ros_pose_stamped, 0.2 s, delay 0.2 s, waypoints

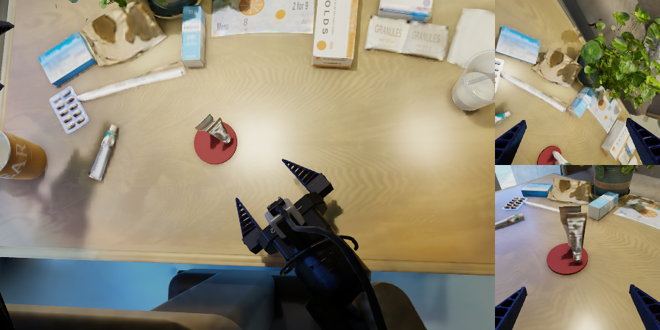R 221 -131 104, 72 60 -35, 65 -76 0, 102. L 378 217 311, 67 -11 -74, 58 -54 61, 103. Camera 154 -207 846, 13 13 -98, 1 -99 -13
right_pose: {position: {x: 0.2211, y: -0.1312, z: 0.1040}, orientation: {x: -0.770, y: -0.283, z: -0.537, w: 0.195}}
right_gripper: {position: 0.1022}
left_pose: {position: {x: 0.3775, y: 0.2174, z: 0.3113}, orientation: {x: 0.828, y: 0.427, z: 0.292, w: 0.217}}
left_gripper: {position: 0.1034}

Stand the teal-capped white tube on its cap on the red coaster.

right_pose: {position: {x: 0.2211, y: -0.1312, z: 0.1037}, orientation: {x: -0.770, y: -0.284, z: -0.536, w: 0.196}}
right_gripper: {position: 0.1031}
left_pose: {position: {x: 0.3637, y: 0.2161, z: 0.2909}, orientation: {x: 0.765, y: 0.550, z: 0.234, w: 0.239}}
